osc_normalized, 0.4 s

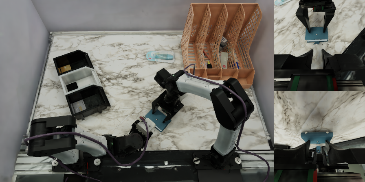R 207 -71 34, -12 13 -98, -70 -72 0, 61. L 130 -2 43, 67 -62 -41, -69 -73 -2, 33. Camera -170 43 955, 49 0 -87, -1 -100 0

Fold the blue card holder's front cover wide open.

[0.021, 0.000, 0.240, -0.015, -0.005, 0.013, -0.38, -0.010, -0.023, 0.103, 0.185, -0.136, -0.120, 0.38]
